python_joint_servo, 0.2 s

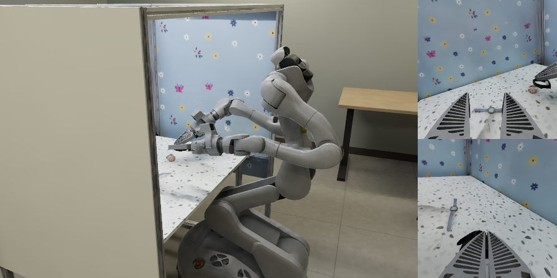R joints -76 -20 -3 -127 -11 -46 53, 543 -69 102, 60 61 -51, 76 -64 12, 2. L joints 132 10 -10 -159 3 19 -12, 408 199 203, 95 -20 -24, -26 -93 -24, 73. Camera -299 1606 812, 34 -87 -34, -93 -37 0
right.servo_j([-1.329, -0.346, -0.052, -2.222, -0.197, -0.805, 0.922])
right.gripper.move(0.002)
left.servo_j([2.307, 0.167, -0.171, -2.774, 0.061, 0.323, -0.206])
left.gripper.move(0.073)

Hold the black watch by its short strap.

right.servo_j([-1.367, -0.324, -0.033, -2.227, -0.180, -0.674, 0.894])
right.gripper.move(0.000)
left.servo_j([2.232, 0.273, -0.188, -2.746, 0.137, 0.309, -0.244])
left.gripper.move(0.064)
